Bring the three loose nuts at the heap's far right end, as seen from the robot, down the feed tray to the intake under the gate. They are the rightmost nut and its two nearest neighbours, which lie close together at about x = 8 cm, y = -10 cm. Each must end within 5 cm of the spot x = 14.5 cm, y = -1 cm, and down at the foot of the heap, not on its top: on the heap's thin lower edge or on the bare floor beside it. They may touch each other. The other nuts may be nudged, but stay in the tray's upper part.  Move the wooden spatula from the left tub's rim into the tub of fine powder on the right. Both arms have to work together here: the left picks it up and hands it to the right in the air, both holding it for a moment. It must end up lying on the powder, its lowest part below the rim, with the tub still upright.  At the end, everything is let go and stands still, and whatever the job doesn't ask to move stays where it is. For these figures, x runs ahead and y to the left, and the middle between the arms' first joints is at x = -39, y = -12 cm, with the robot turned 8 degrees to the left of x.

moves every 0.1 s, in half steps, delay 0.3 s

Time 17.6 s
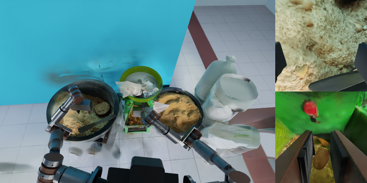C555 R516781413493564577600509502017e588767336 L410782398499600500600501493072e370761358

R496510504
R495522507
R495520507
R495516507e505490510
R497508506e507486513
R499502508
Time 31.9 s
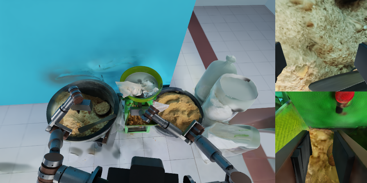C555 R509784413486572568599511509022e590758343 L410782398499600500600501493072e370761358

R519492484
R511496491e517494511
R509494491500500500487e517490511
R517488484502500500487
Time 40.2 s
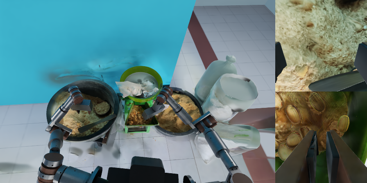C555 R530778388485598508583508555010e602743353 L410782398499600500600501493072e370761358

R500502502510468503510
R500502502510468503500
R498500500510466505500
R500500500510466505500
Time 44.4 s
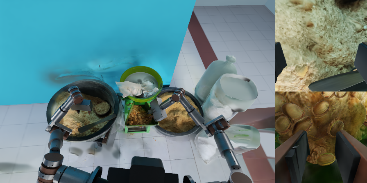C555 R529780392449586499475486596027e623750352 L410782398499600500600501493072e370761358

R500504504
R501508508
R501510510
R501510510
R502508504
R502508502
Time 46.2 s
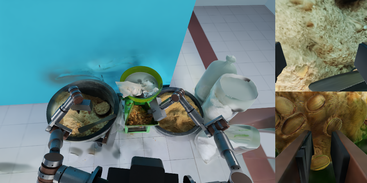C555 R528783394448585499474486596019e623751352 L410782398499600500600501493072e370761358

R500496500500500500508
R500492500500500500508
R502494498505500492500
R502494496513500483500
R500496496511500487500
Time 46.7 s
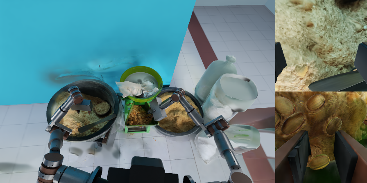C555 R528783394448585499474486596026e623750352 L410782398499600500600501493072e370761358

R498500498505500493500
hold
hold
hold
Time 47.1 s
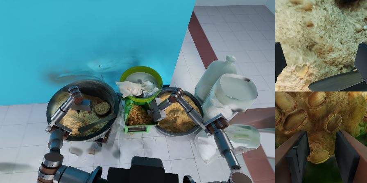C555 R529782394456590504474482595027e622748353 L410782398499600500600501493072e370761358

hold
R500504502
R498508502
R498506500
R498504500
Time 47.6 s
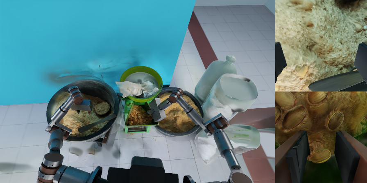C555 R530783393457590505474482595027e622748353 L410782398499600500600501493072e370761358

hold
R500502500
hold
R500502500
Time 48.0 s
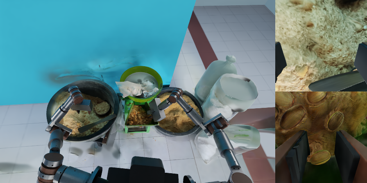C555 R529783394457590505473482595027e621748353 L410782398499600500600501493072e370761358

R500502500500500500486
R500502500500500500486
R500498500500500500494
R500494502500500500494
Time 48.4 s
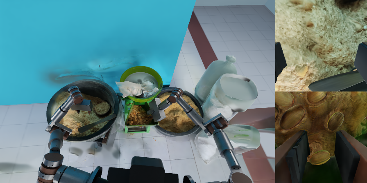C555 R529783394457590505473482595023e621748353 L410782398499600500600501493072e370761358

R500490500500500500494
R498484496500500500504
R494488499495508507500
R490492503489516511500
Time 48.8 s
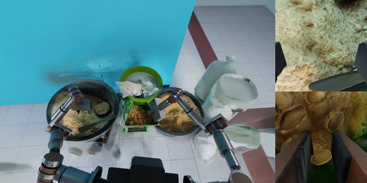C555 R529783394457590505473482595020e621748353 L410782398499600500600501493072e370761358

R484498499487518511500
R478498498487518511500
R484502497487518511500
R490504499487518511500
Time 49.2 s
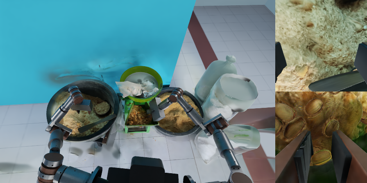C555 R527781393453588504481486597020e621749353 L410782398499600500600501493072e370761358

R498504498493510507514
R500502500498502502508
R500500504498516500500
R501500508496530500500
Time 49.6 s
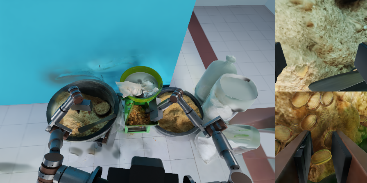C555 R524781393446584502495494600024e621752351 L410782398499600500600501493072e370761358

R503500506496532500500
R502500504496532500500
R500500504496532500500
R500502502496534498500
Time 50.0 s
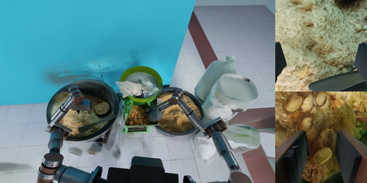C555 R524781394446584508510497599028e621754351 L410782398499600500600501493072e370761358

R500502502498534500500
R500502502498532500500
R502504502496534500500
R502502504496534500500
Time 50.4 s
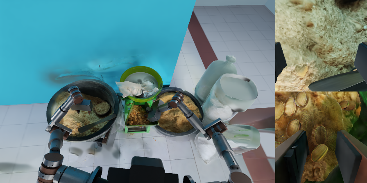C555 R525781396450584520537500593028e622756350 L410782398499600500600501493072e370761358

R502502504496532500495
R500502504496532500495
R502502504496534500500
R502502502496534500500
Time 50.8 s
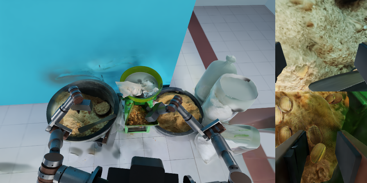C555 R526782396456585530560502580027e620758349 L410782398499600500600501493072e370761358

R500502502498516500500
R496502502
R500502500500500500483
R500502498500500500483
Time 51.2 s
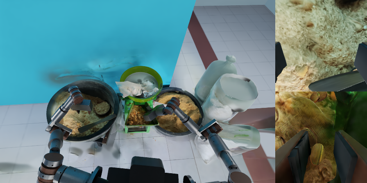C555 R526782397464586537577505564025e616758348 L410782398499600500600501493072e370761358

R500500500
R500496502
R498476500502504500500
R496458498502508502500
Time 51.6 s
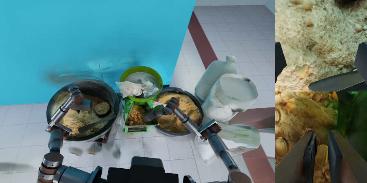C555 R526782397464586537577505564012e615758348 L410782398499600500600501493072e370761358

R494466497504516504506
R497486494507524505500
R497492494508526505500
R500492496508528505500
R498488496507530507500
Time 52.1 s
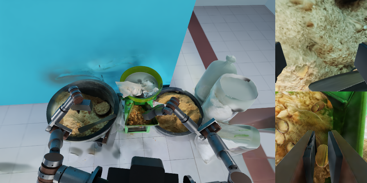C555 R526776397467584542583505556012e613756349 L410782398499600500600501493072e370761358

R498488496507530507500
R498488496508526505500
R496488496508526505500
R496482502506522503500
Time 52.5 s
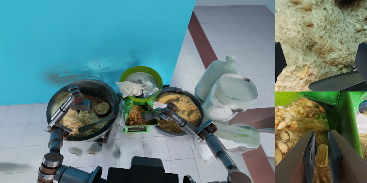C555 R526774396474580554593507535012e609758347 L410782398499600500600501493072e370761358

R495476507504516504500
R496484504502508502500
R498496500
hold
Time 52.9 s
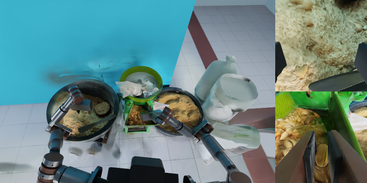C555 R525771396482576562598508519012e603759346 L410782398499600500600501493072e370761358

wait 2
R493504509500504502500e492498499
R477514532500518504500e467496493
R460526552501530506500e441492487
R449536557505534506500e426488482
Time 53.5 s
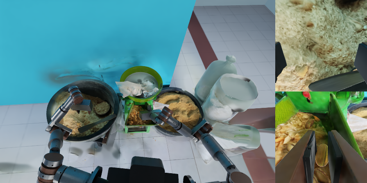C555 R525770397483576563598509516012e600758346 L410782398499600500600501493072e370761358

R454540550506532503500e428488478
R465538537506526499500e438488479
R476522520506514499500e459490486
R490508505e486496495
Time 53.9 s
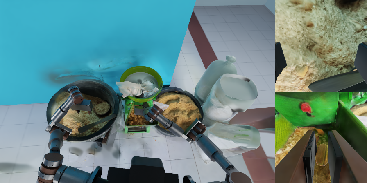C555 R517777408495574567599513494012e590756344 L410782398499600500600501493072e370761358

hold
hold
hold
hold
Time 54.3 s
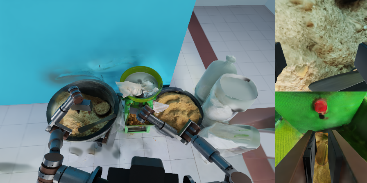C555 R512780412500571570598514486012e582754341 L410782398499600500600501493072e370761358

R488502503
R479506508
R484506505
R484506503
R482510506e490478505
R486514503e495480507
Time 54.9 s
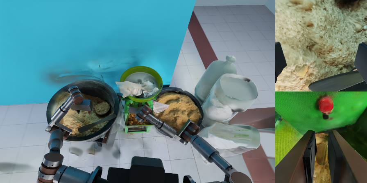C555 R510782413501571570598513485012e580753341 L410782398499600500600501493072e370761358

R494512501
R498510500
R500506500
R502502500500500500514
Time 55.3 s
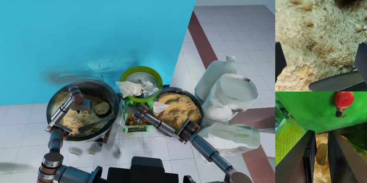C555 R507783414501571570598513485012e579751341 L410782398499600500600501493072e370761358

R500500500500500500509e503492506
Re501490506
hold
hold
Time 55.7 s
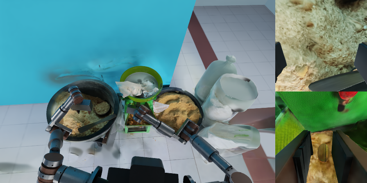C555 R507785414501571570598513485021e579751341 L410782398499600500600501493072e370761358

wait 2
R502486498
R502474496
R506482495
R512494495500498500500
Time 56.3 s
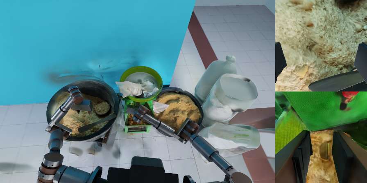C555 R507784414501571570598513485021e579750341 L410782398499600500600501493072e370761358

R514500497
R514500497500496500500e525496514
R512500495e525494516
R510500499
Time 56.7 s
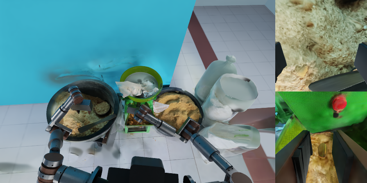C555 R508781413500571570598514486021e580750343 L410782398499600500600501493072e370761358

R508500499500498502500
R508502499
R508504501500498500500
R506502499
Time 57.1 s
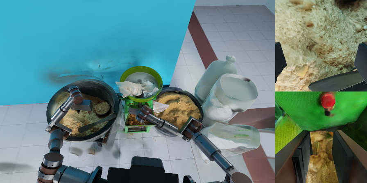C555 R510781412498571570598514488021e584750345 L410782398499600500600501493072e370761358

R508502499e515492509
R506502499500498500500e517492511
R506500501
R506500501
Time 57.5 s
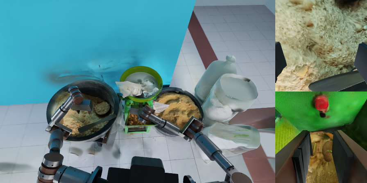C555 R512782412497571570598514489021e587750345 L410782398499600500600501493072e370761358

R504500500500498500500
R504502500
R504504502
R500504500
